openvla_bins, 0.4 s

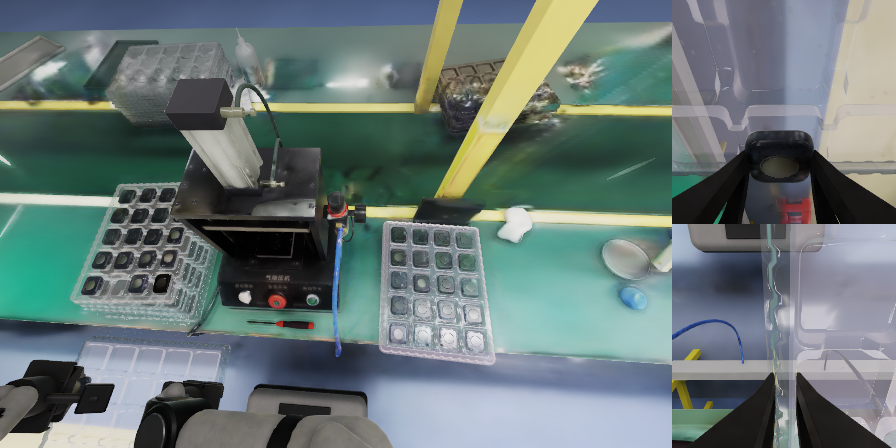R -240 339 519, 6 44 90, -100 -3 8, 12. L -516 321 524, -20 41 89, -7 90 -43, 38. Camera 671, -5 -43 -90

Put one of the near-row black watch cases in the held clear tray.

128 128 128 128 128 128 0 128 132 133 128 128 128 71
